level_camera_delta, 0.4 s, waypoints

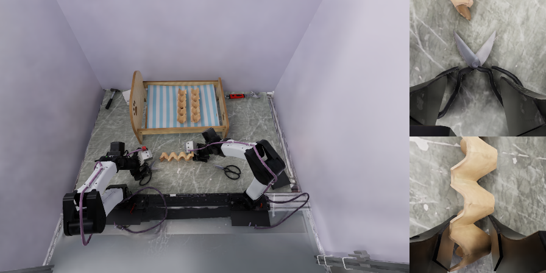R 12 950 434, -69 72 5, -12 -18 98, 42. L -251 950 361, 63 72 30, 45 -2 -89, 76. Camera 974, 5 86 51, 100 -6 0

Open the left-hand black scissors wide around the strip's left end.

R500500500500500500498 L500508497502500500501
